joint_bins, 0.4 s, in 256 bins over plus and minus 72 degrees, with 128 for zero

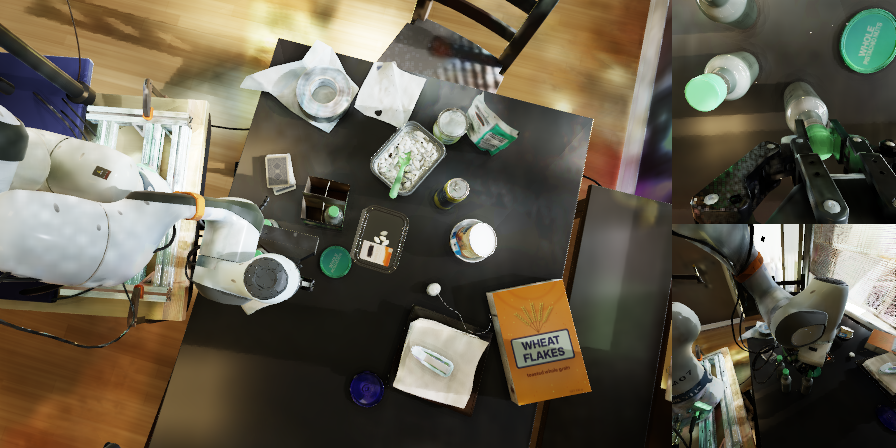R joints 80 -12 -107 -149 -23 150 92, 396 -174 156, 0 1 -100, 99 -15 -1, 25. Camera 511 -173 1207, -1 13 -99, 100 8 0

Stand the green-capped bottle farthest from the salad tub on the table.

127 127 129 128 126 128 129 0
